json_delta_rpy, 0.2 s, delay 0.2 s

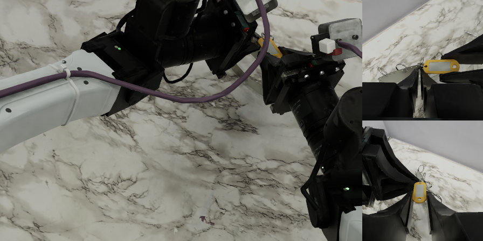R 505 1 165, 77 64 -7, 63 -77 -9, 21. L 531 35 141, 69 -65 -32, -69 -73 0, 2. Camera 134 -4 755, 36 14 -92, 37 -93 0

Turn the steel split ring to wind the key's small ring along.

{"right": {"position": {"x": -1.9, "y": -2.5, "z": -4.0}, "rotation": {"roll": 0.2, "pitch": -0.5, "yaw": -0.1}, "grip": 0.00}, "left": {"position": {"x": 0.3, "y": -0.4, "z": -0.3}, "rotation": {"roll": 0.1, "pitch": 0.0, "yaw": 0.1}, "grip": 0.00}}
